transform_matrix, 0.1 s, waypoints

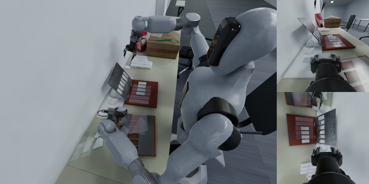R 557 -407 276, 33 4 -94, 94 11 33, 60. L 500 -55 46, 3 -85 -52, -100 -3 0, 74. Camera 224 486 876, 18 -66 -73, -96 -26 0
right matrix: -0.116 0.939 0.325 0.557 0.993 0.110 0.035 -0.407 -0.003 0.327 -0.945 0.276; gripper: 0.060
left matrix: 0.021 -0.999 0.027 0.500 -0.519 -0.034 -0.854 -0.055 0.855 0.004 -0.519 0.046; gripper: 0.074

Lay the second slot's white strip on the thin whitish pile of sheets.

right matrix: -0.115 0.938 0.327 0.556 0.993 0.109 0.038 -0.408 -0.001 0.329 -0.944 0.276; gripper: 0.061
left matrix: 0.014 -1.000 0.020 0.569 -0.516 -0.024 -0.856 -0.015 0.856 0.002 -0.516 0.045; gripper: 0.064
